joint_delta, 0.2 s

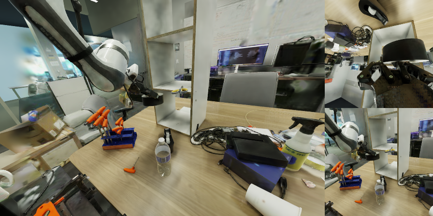R joints 20 12 -10 -128 -102 152 124, 640 64 303, 70 -37 -60, 41 91 -8, 33. Camera 204 -281 487, 74 54 -41, 56 -83 -8

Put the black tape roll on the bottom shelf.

R501592506576480476564467
